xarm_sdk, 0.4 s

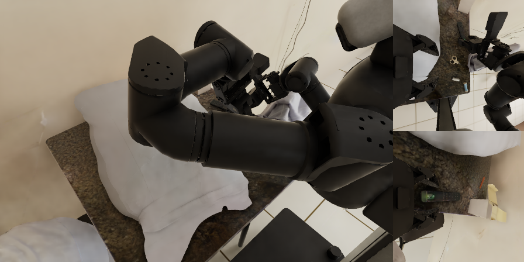R 511 -120 16, 66 18 -73, 26 -96 0, 68. L 321 45 159, -2 -41 -91, -100 3 0, 68. Camera -51 574 746, 54 -46 -70, -65 -76 0
right.set_servo_cartesian([511.4, -119.7, 15.7, 179.9, -42.9, 15.4])
right.set_gripper_position(621)
left.set_servo_cartesian([320.8, 44.8, 159.2, 179.8, -24.2, -91.9])
left.set_gripper_position(621)

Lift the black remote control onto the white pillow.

right.set_servo_cartesian([509.0, -118.0, 12.5, 179.9, -42.8, 15.4])
right.set_gripper_position(150)
left.set_servo_cartesian([320.9, 45.1, 159.2, 179.8, -24.2, -91.8])
left.set_gripper_position(629)
